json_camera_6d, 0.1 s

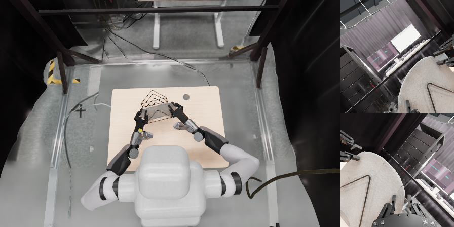R 8 -51 1283, -66 -72 20, 62 -68 -40, 25. L -165 -11 1268, 22 -93 28, 77 35 54, 26. Camera 1379, 1 -34 -94
{"right": {"position": [0.008, -0.051, 1.283], "rotation": [-0.428, 0.140, -0.893, 0.617, -0.676, -0.402], "gripper": 0.025}, "left": {"position": [-0.165, -0.011, 1.268], "rotation": [0.600, -0.099, -0.793, 0.769, 0.345, 0.538], "gripper": 0.026}}

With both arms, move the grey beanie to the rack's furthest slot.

{"right": {"position": [0.007, -0.057, 1.284], "rotation": [-0.428, 0.142, -0.892, 0.619, -0.673, -0.404], "gripper": 0.026}, "left": {"position": [-0.165, -0.016, 1.269], "rotation": [0.599, -0.100, -0.795, 0.770, 0.345, 0.537], "gripper": 0.026}}
